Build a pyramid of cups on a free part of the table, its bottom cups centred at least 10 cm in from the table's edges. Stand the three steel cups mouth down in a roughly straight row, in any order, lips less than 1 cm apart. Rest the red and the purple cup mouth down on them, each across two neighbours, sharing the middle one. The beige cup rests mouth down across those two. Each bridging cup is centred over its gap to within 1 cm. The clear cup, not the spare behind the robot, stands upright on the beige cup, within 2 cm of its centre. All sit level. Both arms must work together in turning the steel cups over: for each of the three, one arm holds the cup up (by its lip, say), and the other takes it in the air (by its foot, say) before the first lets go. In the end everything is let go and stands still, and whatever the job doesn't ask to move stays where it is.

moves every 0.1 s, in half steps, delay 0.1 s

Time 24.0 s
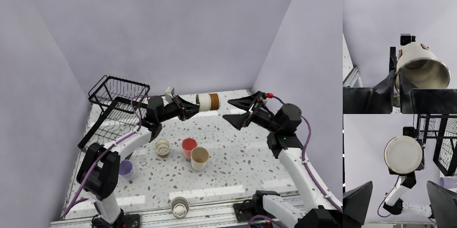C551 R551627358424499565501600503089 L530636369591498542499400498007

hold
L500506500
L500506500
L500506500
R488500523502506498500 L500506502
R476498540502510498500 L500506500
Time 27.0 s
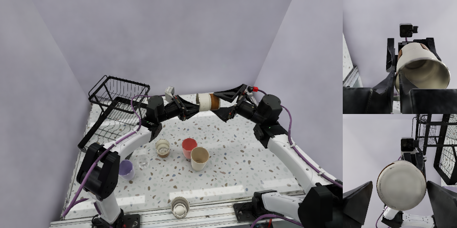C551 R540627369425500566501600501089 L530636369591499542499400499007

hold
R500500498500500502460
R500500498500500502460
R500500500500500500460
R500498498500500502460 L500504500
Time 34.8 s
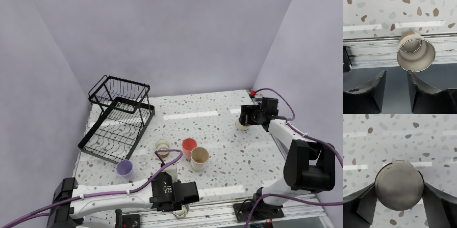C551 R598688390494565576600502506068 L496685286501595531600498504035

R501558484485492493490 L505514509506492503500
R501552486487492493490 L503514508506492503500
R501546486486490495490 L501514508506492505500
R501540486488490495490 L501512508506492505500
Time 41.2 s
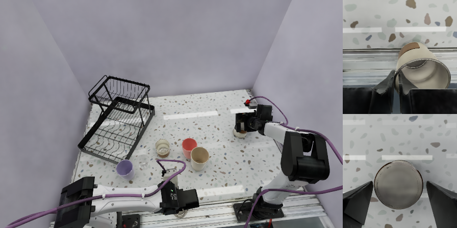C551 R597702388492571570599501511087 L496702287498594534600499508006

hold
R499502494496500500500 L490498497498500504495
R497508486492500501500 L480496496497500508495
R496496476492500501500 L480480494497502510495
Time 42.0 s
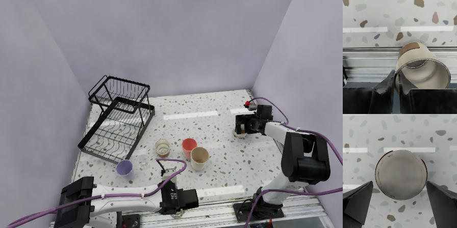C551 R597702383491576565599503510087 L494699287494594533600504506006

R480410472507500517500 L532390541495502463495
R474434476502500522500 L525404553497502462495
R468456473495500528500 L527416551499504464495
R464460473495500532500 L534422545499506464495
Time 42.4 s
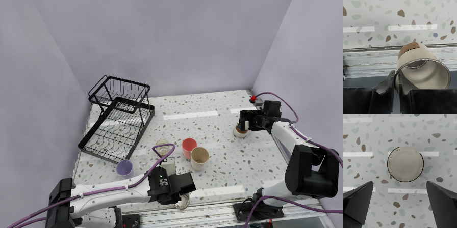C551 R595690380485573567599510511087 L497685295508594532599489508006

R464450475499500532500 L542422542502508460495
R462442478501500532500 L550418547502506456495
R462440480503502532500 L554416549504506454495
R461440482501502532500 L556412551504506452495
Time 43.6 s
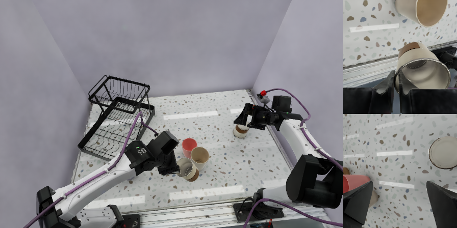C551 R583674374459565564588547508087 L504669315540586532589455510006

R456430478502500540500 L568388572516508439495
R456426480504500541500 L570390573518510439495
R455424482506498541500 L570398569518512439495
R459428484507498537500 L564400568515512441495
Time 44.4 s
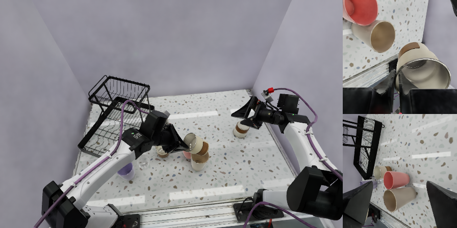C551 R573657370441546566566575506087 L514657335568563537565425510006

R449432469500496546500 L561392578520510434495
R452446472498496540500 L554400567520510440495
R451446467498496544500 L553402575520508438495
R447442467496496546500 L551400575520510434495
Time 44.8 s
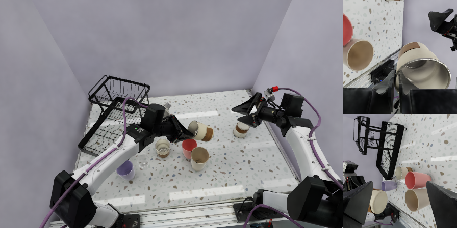C551 R568648368434534567551586506087 L520652346579548539549413509006

R451452469496494540500 L545406562520510440495
R452444474498498542500 L542410566520510440495
R458444478500502542500 L537410562521510442495
R462454480499504538500 L533410555523510444495
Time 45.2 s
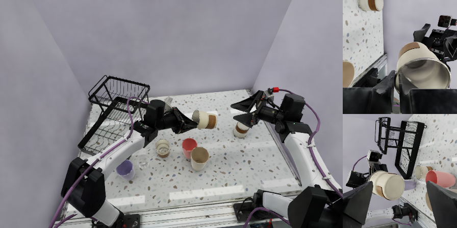C551 R563640365429522567534594505087 L525649357586530541530405508006

R460454476499500536500 L526412549523506450495
R464458479499498532500 L519404536522504454495
R468470479497498530500 L514398527524504458495
R472478479496498526500 L510402521523504464495
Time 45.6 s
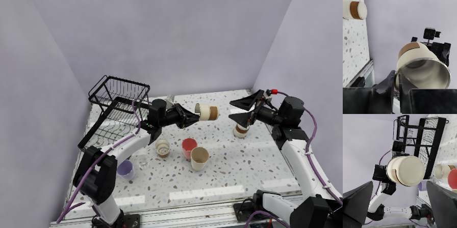C551 R557632362426510566516599503087 L530647366589515543513401508006

R476482482496500522500 L506410519523504468495
R483488486499500516500 L503416512522504474495
R485492487499500514500 L501418508522504478495
R487498489499500512500 L498420504522504482495
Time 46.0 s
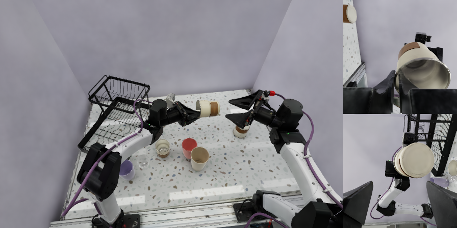C551 R554629361424505565508600502087 L531646368590509544506400508006

R483500486499500512500 L498424504522504484495
R481498484499500512500 L498428504522504484495
R483498484499500510500 L498428504521504486495
R489500489499502508500 L498434502519504486495
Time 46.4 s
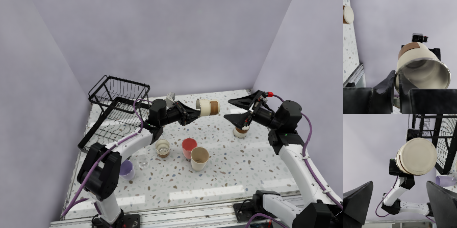C551 R553628359423502563503600500087 L531644368590507544505400506006

R495504493499504506500 L498450498515504489495
R496510498 L500472496511504493495
R496512498 L501490494504504498495
R496512498 L500496498
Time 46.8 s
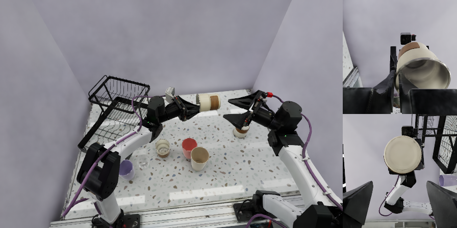C551 R552627359423501563501600500087 L530637368590499543499400499006

R496512498
R498510498
L500506502
L500506502
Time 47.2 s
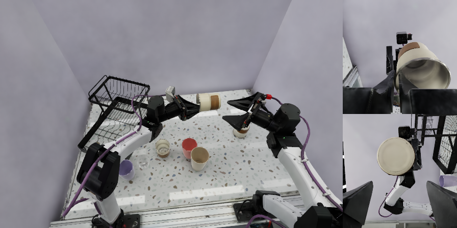C551 R551629358423500564500600499087 L530636368591498541499400498006

L500506502
L500508502
L500506502
L500506502
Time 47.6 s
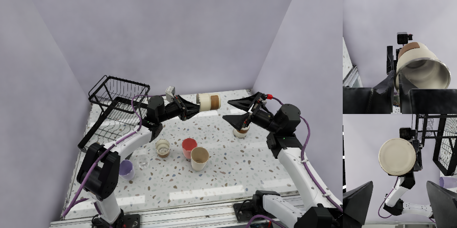C551 R552628358424500565500600500087 L530636368591498541499400498006

L500506502
hold
hold
hold
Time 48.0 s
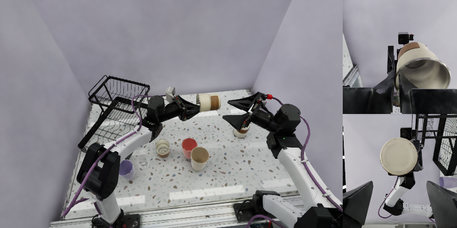C551 R552628358424500565500600500087 L530636368591499542499400499006

hold
R484498519500502498500
R473496534502506498500
R472496538502506498500
R476490544504508498500
R482478543508510499500
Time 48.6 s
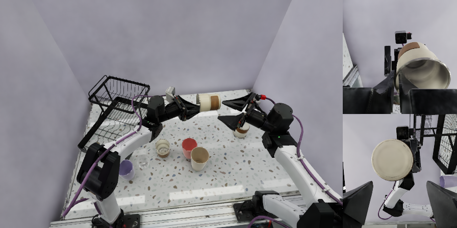C551 R547631360423502564500600496087 L530636368591499542499400499006

R480468538512508499500
R481464532512506499500
R485466529512504499500
R487468527510504499500
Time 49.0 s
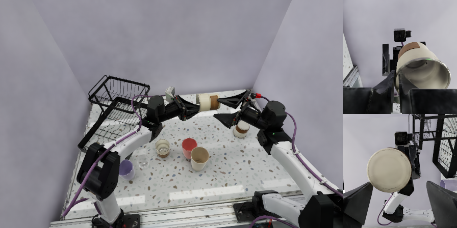C551 R543632364424503565500600496087 L530636369591499542499400499006

R488472525510504499500
R488472523508502499500
R486472523508502499500
R492474521508502499500
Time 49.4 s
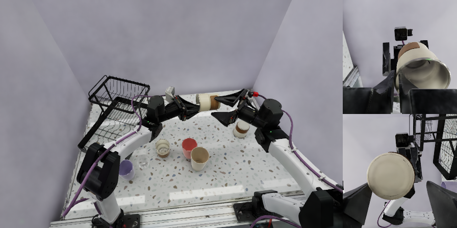C551 R541631366424503565500600496087 L530637369591499542500400499006

R496474518508504499500
R501474514508504499500
R501474512508504499500
R501474512508502499500
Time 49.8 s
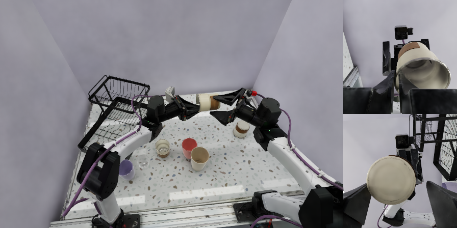C551 R540631367424503565500600496087 L530637369591499542500400499006

R501474510508502499500
R501478510508502499500
R501490506
hold
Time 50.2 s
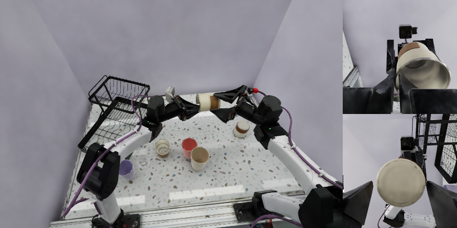C551 R540628368425501566500600499087 L530637369591499542500400499006

hold
hold
hold
hold
R500498500500500500460
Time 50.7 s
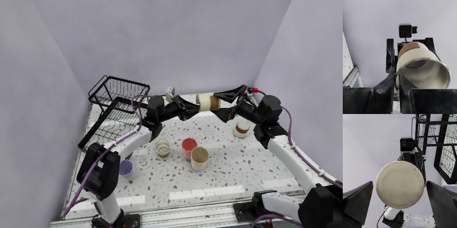C551 R540628368425501566501600499087 L530636369591499542500400499006

R500498500500500500460
R500500500500500500460
R500498500500500500460
R500498500500500500460
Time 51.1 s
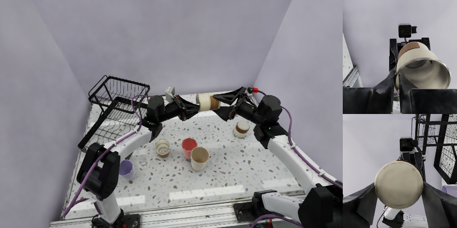C551 R540628368425501566501600499067 L530636369591499542499400498006

R500498500500500500460
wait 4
R497500494500496502490 L500502498500500500529
R495502488500492502490 L498502496500500500529
R509508489498492500490 L484512495498500504526
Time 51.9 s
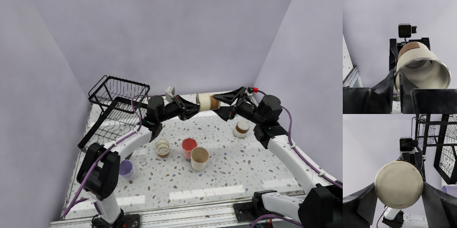C551 R540628368425501566501600500067 L530636369591498542499400498020

R525514492494492497490 L468522493495502508500
R537524495495494493490 L453530492493502511500
R544534500497496488490 L439534490493500515500
R538556503500496476490 L435538484489498527500
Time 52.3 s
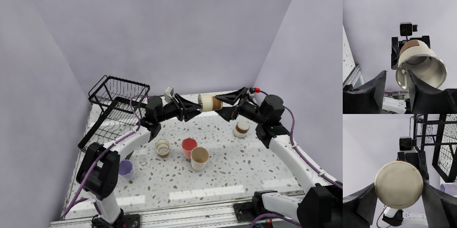C551 R544629369425503566502600498067 L527639369591500541501400499035

R532576505503494466490 L440540474491500537500
R524574504503494466490 L453538470491502537500
R526580504503496462490 L452546472490502541500
R528584505504496458490 L448550475490500545500
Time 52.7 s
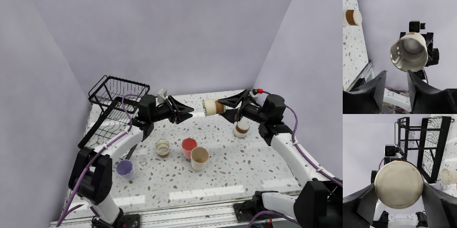C551 R549639371427514567516599498067 L520644368590514542514401502035

R526570504505496462490 L452538480492500541500
R531578509506498458490 L444532479496500546500
R535586513506498452490 L438532480497498550500
R531570511506500460490 L446528481498496544500
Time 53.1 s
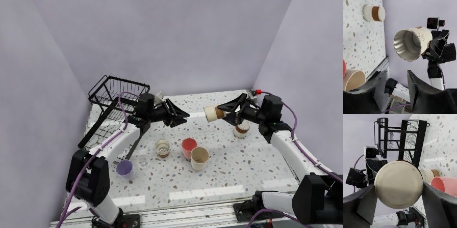C551 R552651373430528566537593500067 L514652367585534540535407505035

R535574513506498456490 L438536480498496548500
R537578513506498452490 L434542476495496552500
R543584518509498447490 L426544475495498558500
R547588518507498442490 L422546475494498562500
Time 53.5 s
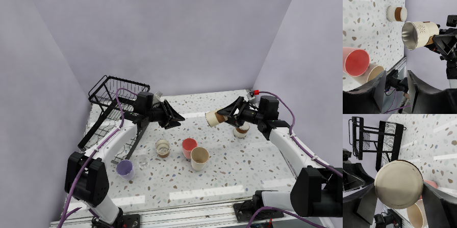C551 R556660375436539567554584503067 L508656366577549541551414505035

R547586516507498440490 L420552473494498564500
R547580518508498438490 L418560470492498568500
R547572518508498438490 L416568470490498567500
R545566518508498438490 L416570470488498569500
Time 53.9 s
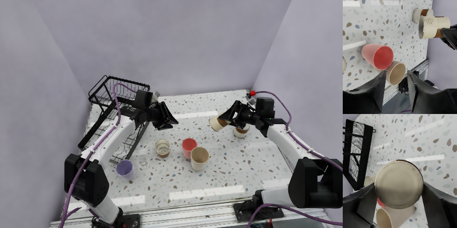C551 R563672378449553568575566504067 L500661365562566542571430504035

R542558520509496441490 L416574472486498569500
R542550522509498441490 L416576472486498569500
R544542528511498441490 L419574468486498569500
R543536532514500439490 L421568467486500569500
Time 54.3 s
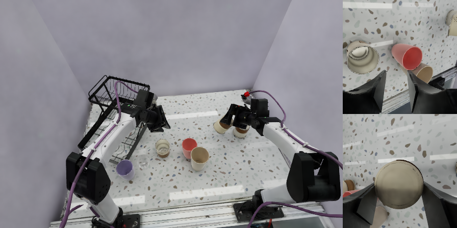C551 R569681381465563569590542506067 L490669364541581542588452507035

R543534530513500441490 L421564469488500569500
R542530528511500445490 L422558471488498565500
R534520523510500457490 L434546474489498553500
R527522516507500465490 L444540477490498545500
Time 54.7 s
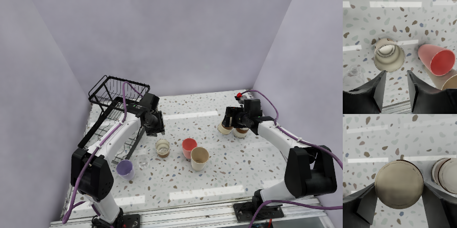C551 R574688384484569570599514509067 L482678362516590540598479507035

R519522514507500472490 L454538480491498537500
R515522511506498476490 L460540480491500533500
R509522507503498484490 L468534477491500529500
R508524501503500490490 L470534473490500523500
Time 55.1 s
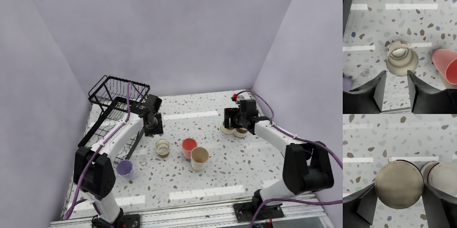C551 R576690386491569571600503510067 L479680363507591540599489508035

R504526496 L475536470488500519500
R501530494500500498490 L475540468486500517500
R499538488 L477538470487498515500
R497544484 L478536472489498515500
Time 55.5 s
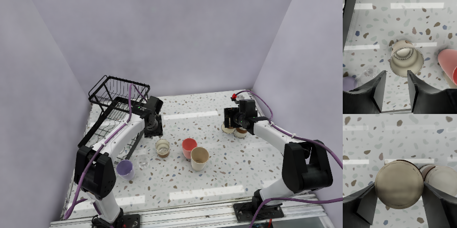C551 R577690387493568573600500509067 L478682362504592539599493508035

R497538484494498499490 L480532474489498513500
R497530486 L482528476489500513500
R497524488 L484524478491500511500
R497520488 L484522478491500511500
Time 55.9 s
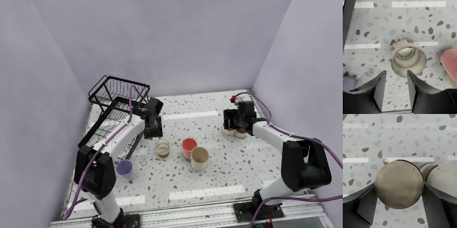C551 R577693387493569572600500510067 L477684361503592538599493508035

R497520488 L484522478491500511500
R499518488 L482522476491498511500
R499514492 L484518478491500511500
R498504498 L488512481491500509500
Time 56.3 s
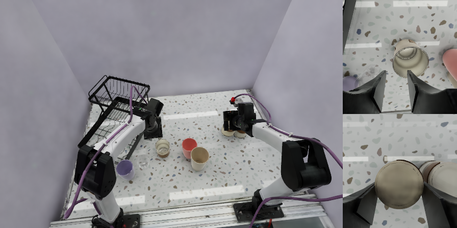C551 R577696385493570571600500510067 L476686360501593537600496508035

L491506487493500505500
L493504489496500504500
L497500494
hold
